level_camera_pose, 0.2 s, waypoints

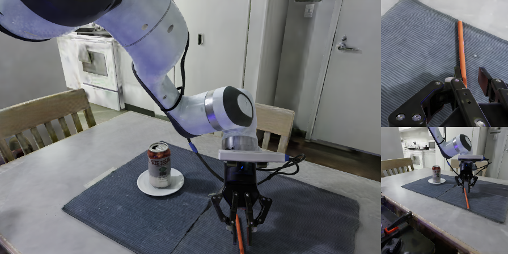R 109 447 388, -5 66 -75, -100 -1 5, 24. Camera 487, 0 43 90, 100 0 0
R527612347495566425400499505024

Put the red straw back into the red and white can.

R527615347496567426400499505025
